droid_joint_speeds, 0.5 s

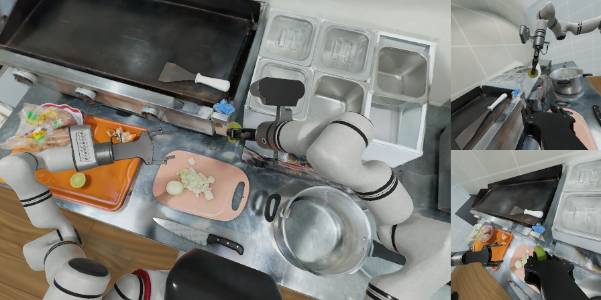R joints 94 78 -108 -70 -91 -85 222, 412 75 326, 28 52 -81, 47 -81 -36, 25. L joints -5 -91 42 92 72 100 -103, 339 248 279, 54 -79 -29, -83 -44 -34, 61. Camera 146 20 901, 34 11 -93, 31 -95 0

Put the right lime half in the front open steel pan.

[0.01, -0.06, -0.03, 0.05, -0.04, -0.06, -0.01, 0.70, 0.13, 0.07, -0.05, 0.02, 0.00, 0.03, -0.11, 0.00]
